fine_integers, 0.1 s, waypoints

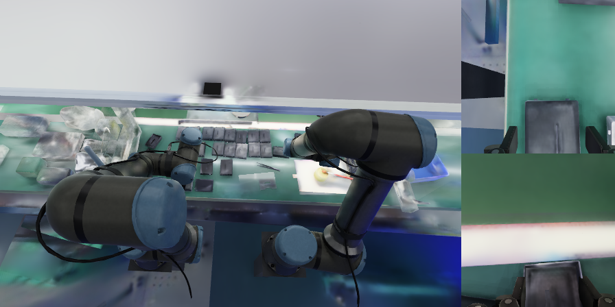R 563 -470 20, 50 -14 -86, -7 -99 12, 54. L 275 175 24, -16 26 -95, 99 0 -17, 69. Camera -135 -45 1023, 49 1 -87, 4 -100 1
56333,-46997,1982,29024,-621,7819,5391,27480,17516,2378,-20267,-19818,-942,6874

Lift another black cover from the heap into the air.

55834,-47015,3482,29051,-625,7688,4692,27480,17516,3378,-20384,-19846,-822,6825
